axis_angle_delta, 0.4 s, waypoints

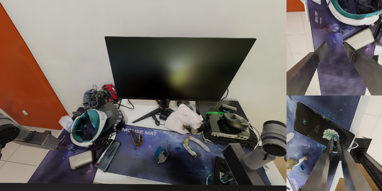R 302 -365 64, 0 0 -100, -100 -4 0, 9. L 409 443 112, 17 -2 -99, -14 -99 -1, 40. Base. Camera 143 3 716, 73 1 -68, 1 -100 0

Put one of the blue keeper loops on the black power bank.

right position: 0.0 -0.1 -1.6; rotation: 0.90 0.15 0.41 0.1; gripper: 0.0
left position: 0.0 0.0 0.0; gripper: 4.0
base: 0.0 0.0 0.0
